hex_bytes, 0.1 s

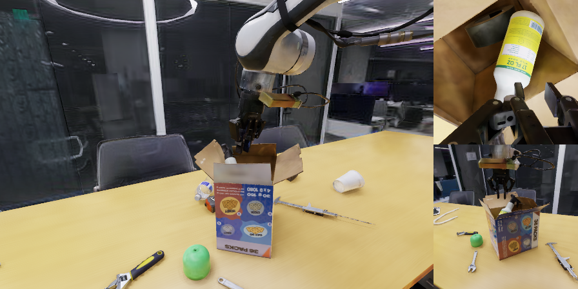R 75 204 603, -17 98 2, -75 -12 -65, 31. Camera 517, -1 30 95, 100 2 0

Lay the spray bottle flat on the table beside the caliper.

7FD7E583F7F58048762F6
